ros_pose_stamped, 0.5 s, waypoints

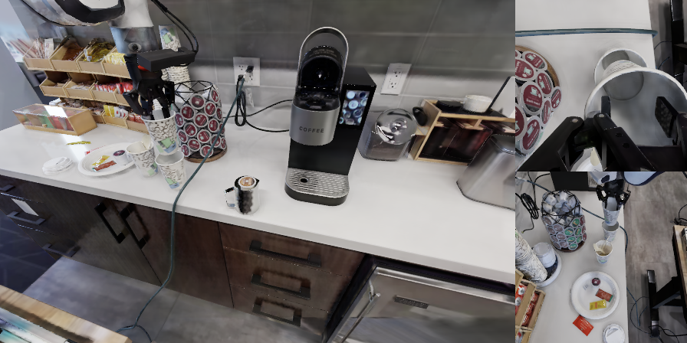R 518 -156 236, 0 0 -100, -98 18 0, 49. Camera 68 -581 473, 76 24 -60, 29 -96 -1
pose: {position: {x: 0.5176, y: -0.1563, z: 0.2360}, orientation: {x: 0.640, y: -0.768, z: -0.001, w: 0.001}}
gripper: {position: 0.0491}

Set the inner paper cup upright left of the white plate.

pose: {position: {x: 0.5141, y: -0.1548, z: 0.2419}, orientation: {x: 0.641, y: -0.768, z: 0.000, w: -0.001}}
gripper: {position: 0.0487}
